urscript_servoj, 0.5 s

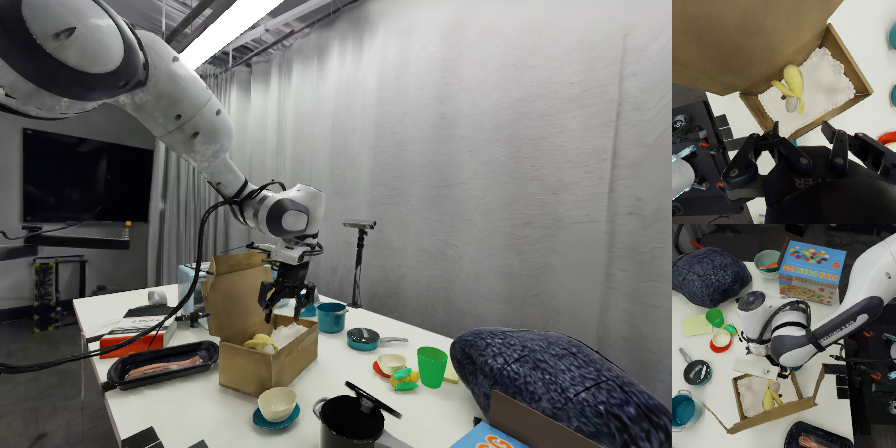R joints 13 19 -2 -107 13 123 108, 594 164 162, -9 18 -98, 96 -23 -13, 75. Camera 182 -407 444, 72 69 -4, 69 -72 4
servoj([0.2306, 0.3382, -0.0294, -1.8670, 0.2329, 2.1394, 1.8888])
rq_move(37)

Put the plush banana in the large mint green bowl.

servoj([0.2500, 0.4144, -0.0189, -1.7714, 0.2241, 2.0826, 1.9220])
rq_move(35)
